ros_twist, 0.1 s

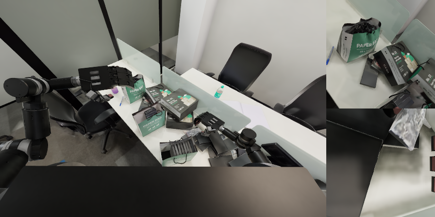R 536 -326 68, -6 87 -48, 87 -19 -45, 81, tips -30 90 161, -5 173 197, -10 198 173, -9 216 144. L 584 284 477, -31 -58 -76, -86 51 -4, 102, tips -30 -94 162, 21 -202 202, 16 -227 177, 15 -245 146. Base. Camera 113 1 947, 59 0 -81, 0 -100 0

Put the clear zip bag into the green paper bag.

right_twist: {linear: {x: -0.001, y: -0.001, z: -0.010}, angular: {x: 0.00, y: 0.00, z: 0.00}}
right_gripper: {position: 0.080}
right_thumb: {thumb_x: 0.000, thumb_y: 0.000, thumb_z: 0.000}
right_index: {index_x: 0.000, index_y: 0.000, index_z: 0.000}
right_middle: {middle_x: 0.000, middle_y: 0.000, middle_z: 0.000}
right_ring: {ring_x: 0.000, ring_y: 0.000, ring_z: 0.000}
left_twist: {linear: {x: 0.000, y: 0.000, z: 0.000}, angular: {x: 0.00, y: 0.00, z: 0.00}}
left_gripper: {position: 0.102}
left_thumb: {thumb_x: 0.000, thumb_y: 0.000, thumb_z: 0.000}
left_index: {index_x: 0.000, index_y: 0.000, index_z: 0.000}
left_middle: {middle_x: 0.000, middle_y: 0.000, middle_z: 0.000}
left_ring: {ring_x: 0.000, ring_y: 0.000, ring_z: 0.000}
cmd_vel: {linear: {x: 0.000, y: 0.000}, angular: {z: 0.00}}
